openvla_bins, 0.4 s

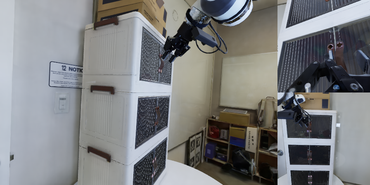R 134 -156 624, -46 67 59, -82 -5 -58, 46. Camera 551, 6 -100 -3

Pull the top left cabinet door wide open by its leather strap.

121 133 134 128 128 128 136
